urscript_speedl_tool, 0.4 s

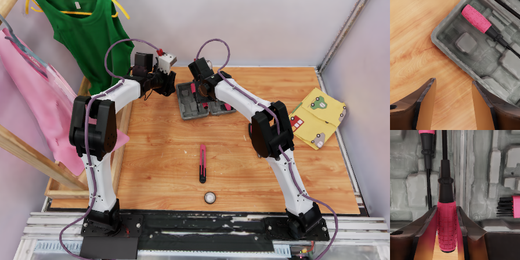R 23 783 613, -9 80 59, 99 -1 17, 21. L -120 750 656, 51 59 63, 79 -2 -62, 41. Camera 854, -2 86 51, 100 2 0

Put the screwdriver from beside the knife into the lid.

speedl(in_tool([-0.001, -0.001, 0.006, -0.01, 0.00, 0.01]), a=5) # right
rq_move(255) # right
speedl(in_tool([0.000, 0.000, 0.000, 0.00, 0.00, 0.00]), a=5) # left
rq_move(135) # left
